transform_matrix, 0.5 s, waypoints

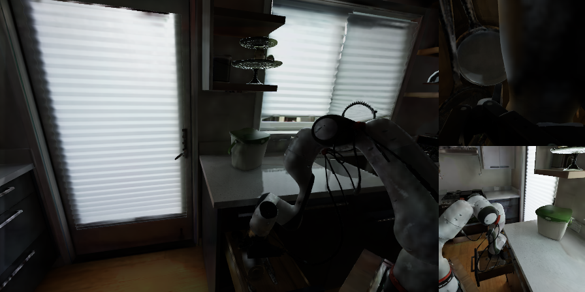R 512 72 -268, 33 -12 -93, 48 88 6, 84. Camera 57 620 475, 76 -58 -29, -60 -80 3
matrix: -0.811 0.479 0.335 0.512 0.467 0.876 -0.121 0.072 -0.351 0.058 -0.935 -0.268; gripper: 0.084

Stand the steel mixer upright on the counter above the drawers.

matrix: -0.810 0.479 0.339 0.513 0.464 0.876 -0.129 0.071 -0.359 0.053 -0.932 -0.268; gripper: 0.032
